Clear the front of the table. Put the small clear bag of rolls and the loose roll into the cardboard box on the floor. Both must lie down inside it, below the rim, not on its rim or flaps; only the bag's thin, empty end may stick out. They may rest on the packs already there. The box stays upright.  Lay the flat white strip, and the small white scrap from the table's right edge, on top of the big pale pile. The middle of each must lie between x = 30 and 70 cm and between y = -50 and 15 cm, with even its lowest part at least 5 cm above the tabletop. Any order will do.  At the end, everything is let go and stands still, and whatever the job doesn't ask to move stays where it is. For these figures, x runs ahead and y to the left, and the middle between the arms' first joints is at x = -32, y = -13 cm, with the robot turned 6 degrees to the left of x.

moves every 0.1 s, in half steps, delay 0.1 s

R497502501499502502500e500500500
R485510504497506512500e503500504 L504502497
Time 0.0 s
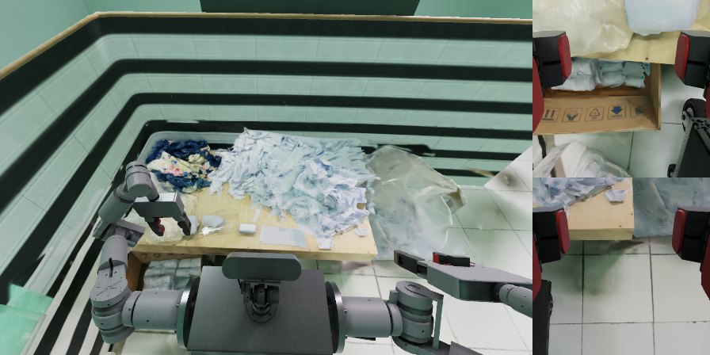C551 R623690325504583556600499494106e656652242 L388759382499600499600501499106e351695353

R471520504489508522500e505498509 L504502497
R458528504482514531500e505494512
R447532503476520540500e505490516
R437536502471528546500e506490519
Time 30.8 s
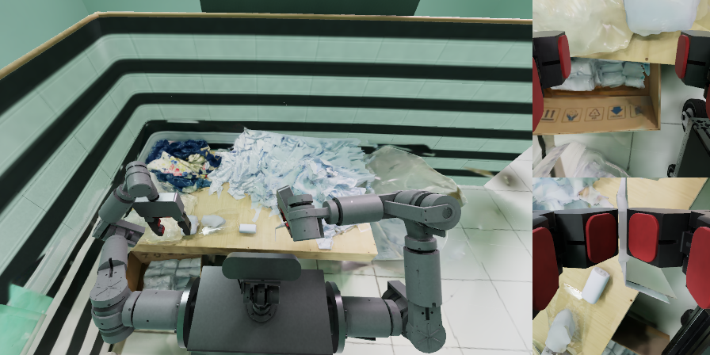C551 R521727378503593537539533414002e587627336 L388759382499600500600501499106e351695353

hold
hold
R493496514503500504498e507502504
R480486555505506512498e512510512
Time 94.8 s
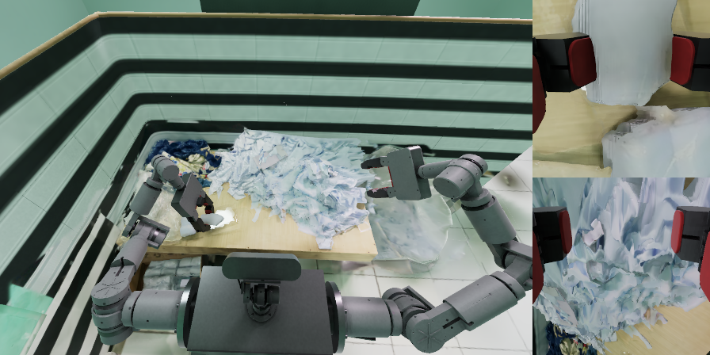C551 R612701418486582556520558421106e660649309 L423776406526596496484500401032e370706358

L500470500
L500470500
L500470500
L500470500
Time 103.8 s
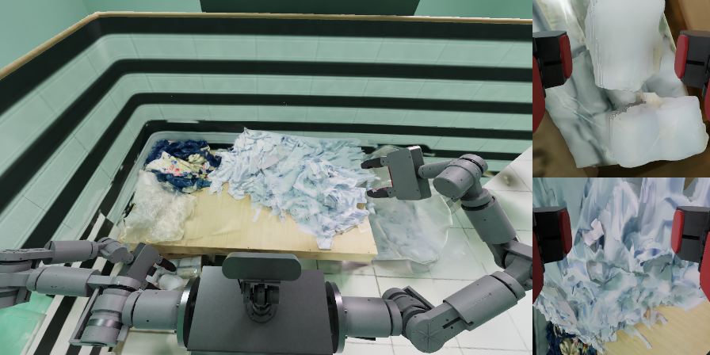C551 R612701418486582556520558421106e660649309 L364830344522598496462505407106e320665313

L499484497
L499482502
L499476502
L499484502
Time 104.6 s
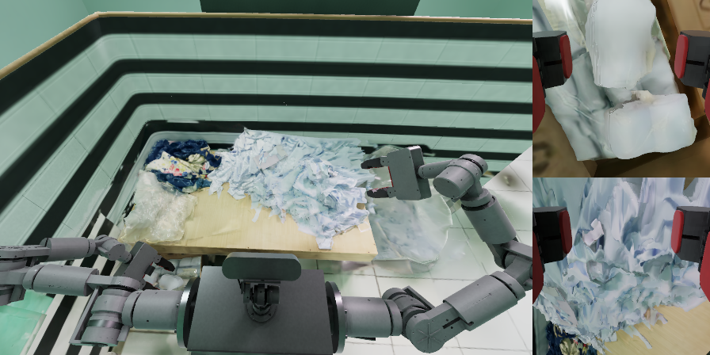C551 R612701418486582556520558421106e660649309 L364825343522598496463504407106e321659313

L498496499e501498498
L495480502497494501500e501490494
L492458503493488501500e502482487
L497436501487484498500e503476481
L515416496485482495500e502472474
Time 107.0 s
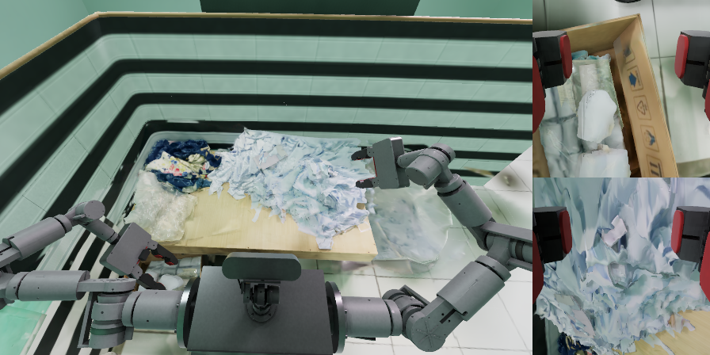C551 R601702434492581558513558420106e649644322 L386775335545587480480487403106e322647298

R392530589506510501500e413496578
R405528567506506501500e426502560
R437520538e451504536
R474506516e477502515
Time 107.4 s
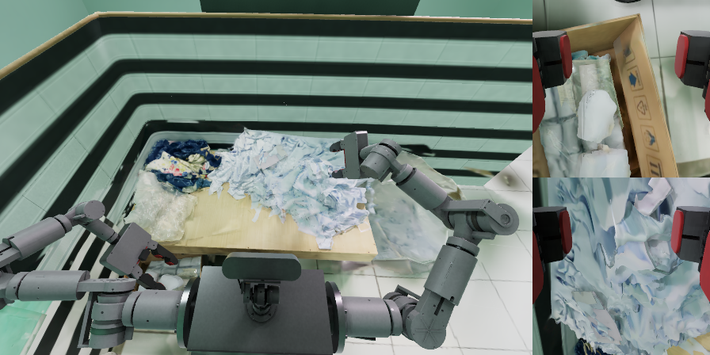C551 R580707450494579561508561421106e633643336 L386775335545587480480487403106e322647298

R496500505
hold
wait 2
R500500509501502498500
R499498520502502496500
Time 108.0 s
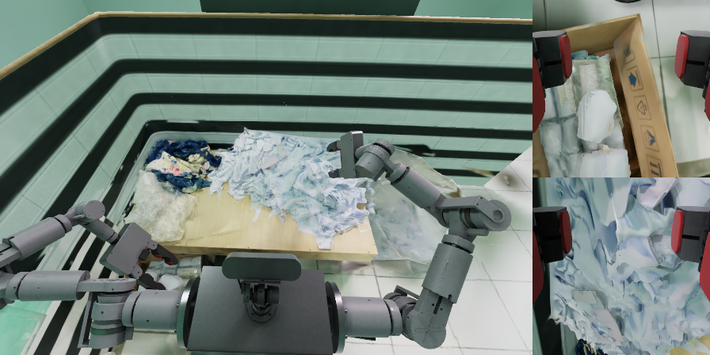C551 R579708452495579561507561421106e631643339 L386775335545587480480487403106e322647298

R499498524500500496500
R499500524500500496500
R499502524500500496500
R497502525500500496500
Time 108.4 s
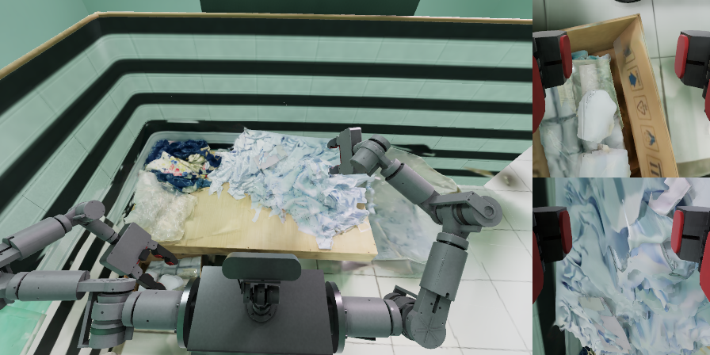C551 R580707456498579562507562422106e626643341 L386775335545587480480487403106e322647298

R497504523501500494500
R497504523
R497508523500500496500
R498510521501500494500
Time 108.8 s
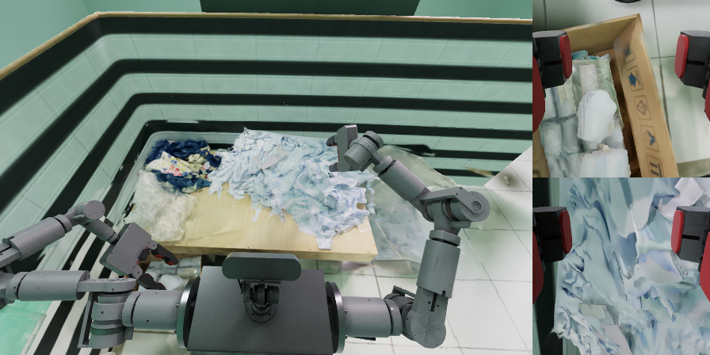C551 R580708461501579562509561422106e621644343 L386775335545587480480487403106e322647298

R497512519
R497514519500500496500
R499518515500500496500
R497522512501500494500
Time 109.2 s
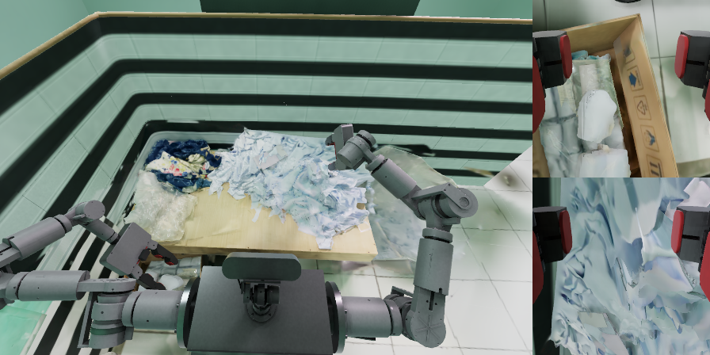C551 R579711465504578562511561422106e617645346 L386775335545587480480487403106e322647298

R498524508
R498524504500500496500
R499520502
R500516500
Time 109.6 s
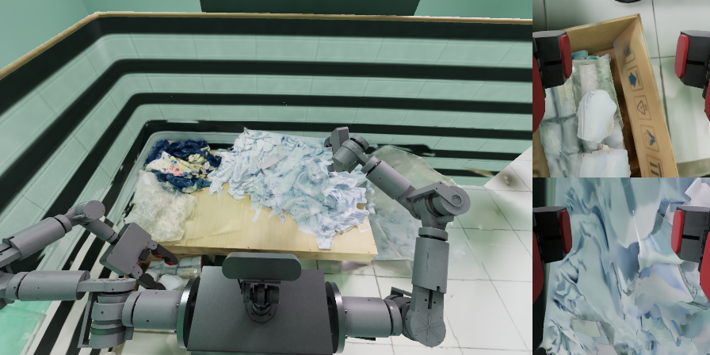C551 R579716466507578562514561422106e615647347 L386775335545587480480487403106e322647298

R490508502
R479502503
R474500503
R475500501
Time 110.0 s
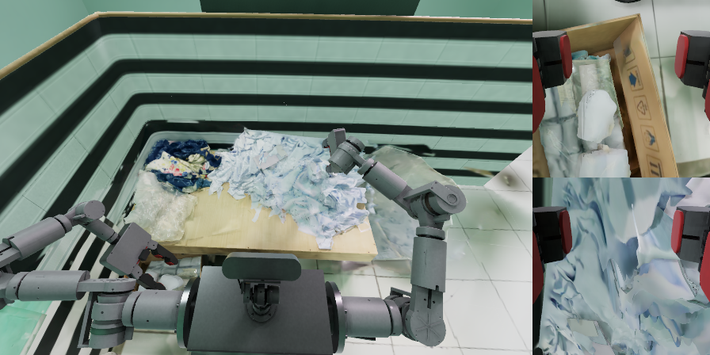C551 R577717467507578562514561422106e613647348 L386775335545587480480487403106e322647298

R475500501
R475500501
R474500503
R476500504
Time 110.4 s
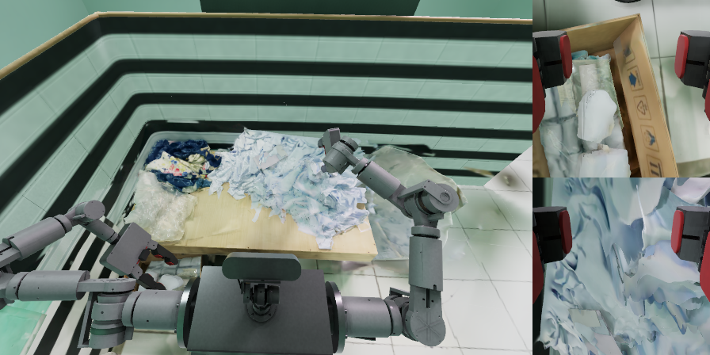C551 R571717467506578562514561422106e609647349 L386775335545587480480487403106e322647298

R475500501
R475500501
R477500502
R477502502
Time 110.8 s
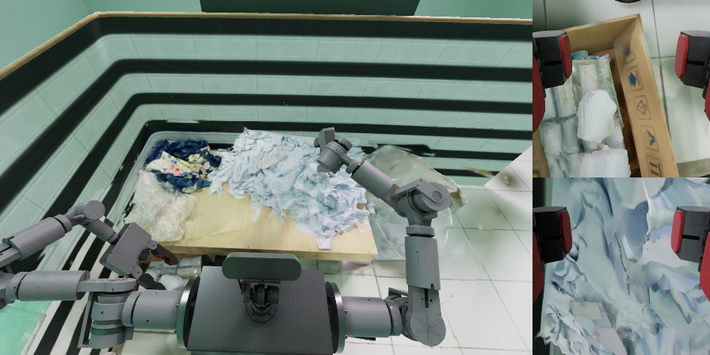C551 R566717468506578562514561422106e605647350 L386775335545587480480487403106e322647298

R486500502
R494488499
R498478499
R500474500
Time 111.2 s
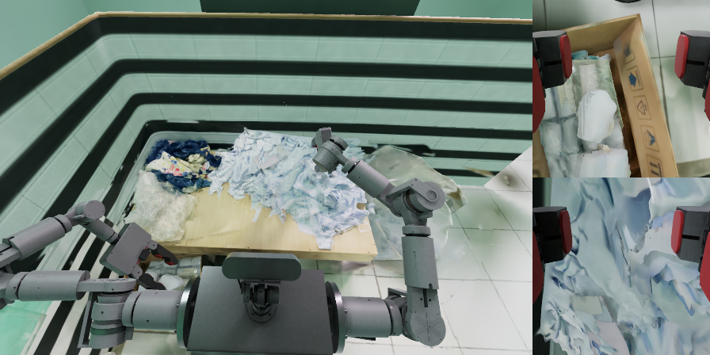C551 R564717468506578562514561422106e601647350 L386775335545587480480487403106e322647298

R500472500
R500472500
R498472499
R498474499
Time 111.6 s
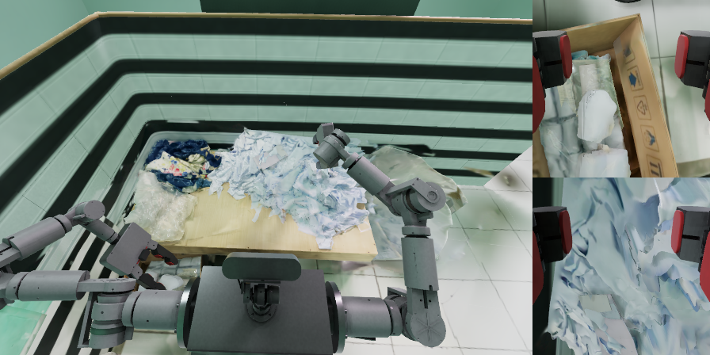C551 R564711468507578562513561422106e599645349 L386775335545587480480487403106e322647298

R500474500
R500484500
R497494501
hold
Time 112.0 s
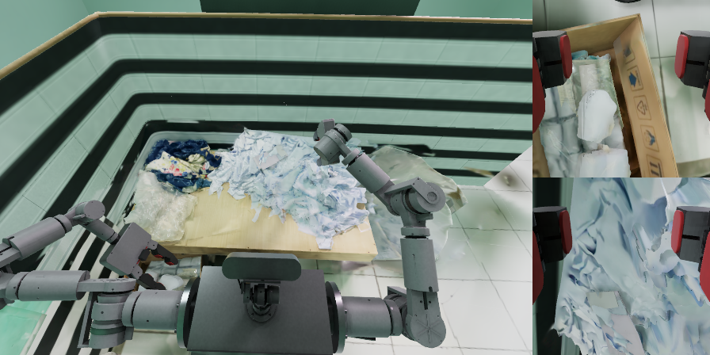C551 R564706468507578563513561422106e597643348 L386775335545587480480487403106e322647298

hold
hold
hold
R506498496e510498498
R525492490e531494495
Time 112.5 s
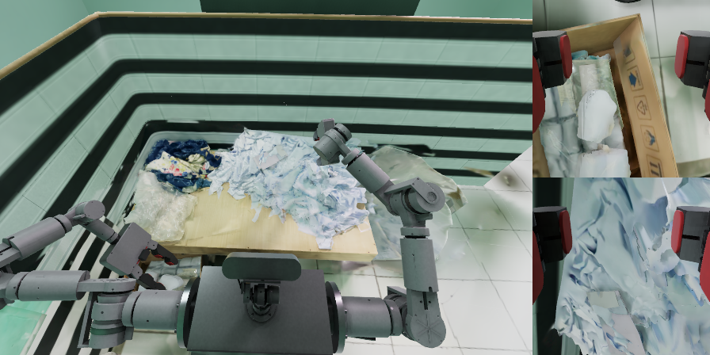C551 R564706468507578562514561422106e598643348 L386775335545587480480487403106e322647298

R545484480498498504500e557488488
R573476469495496506500e584484479
R590472453495496506500e604484466
R598470437496494507500e619486453
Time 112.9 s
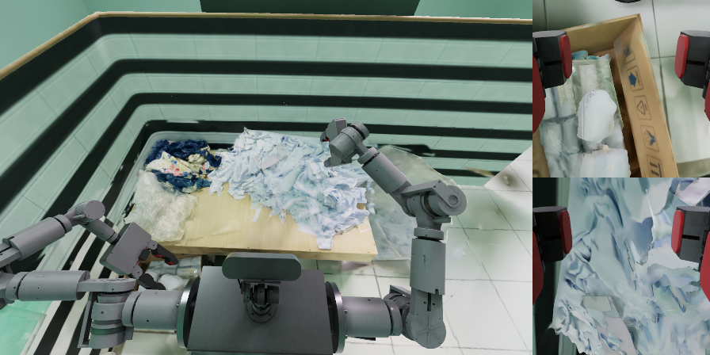C551 R575703463503579561514560421106e610641345 L386775335545587480480487403106e322647298

R600474422496492509500e627492440
R602480410496492509500e625502428
R597488398496492507500e620512419
R586496393496492507500e611520414
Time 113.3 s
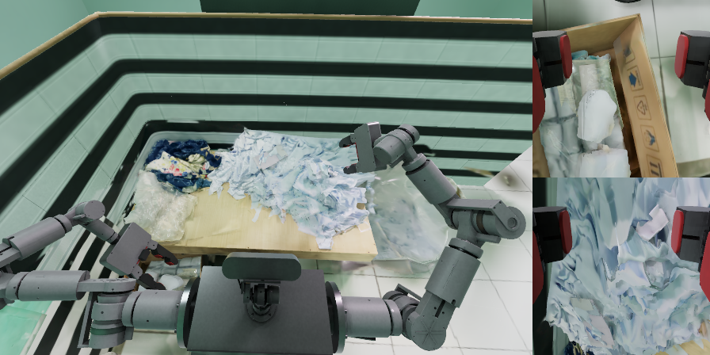C551 R595698446495581558516558420106e635640332 L386775335545587480480487403106e322647298

R570504394496490507500e596528413
R557510401497490505500e581532417
R544514415500492504500e564532429
R529514436500494504500e544528446
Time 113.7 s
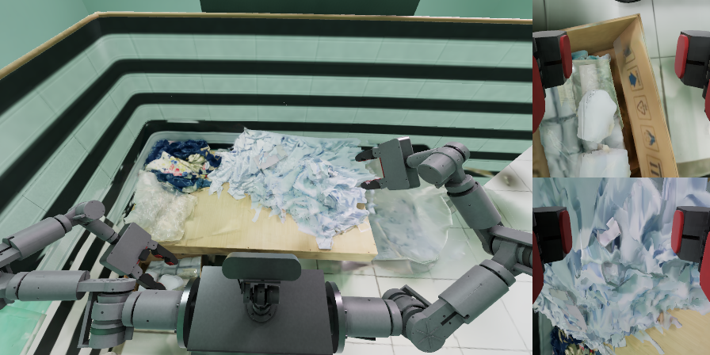C551 R608699425488582556519557420106e654645316 L386775335545587480480487403106e322647298

R518508462e524516469
R509502487e507506490
hold
hold
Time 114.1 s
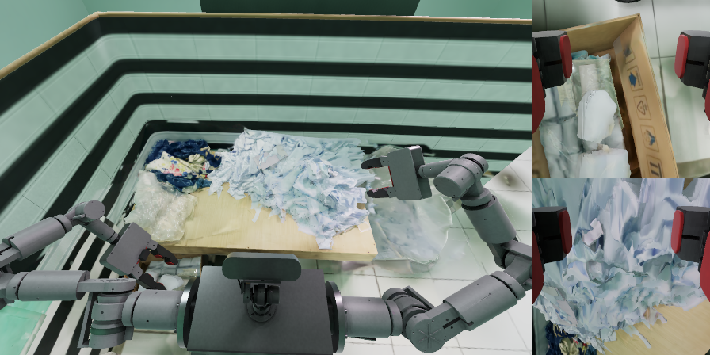C551 R612701418486582556520557420106e659648309 L386775335545587480480487403106e322647298

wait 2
R497500510e493494510
R489498537499504497500e479486530
R475498570500508496500e456476558
R461504597501512494500e437474578
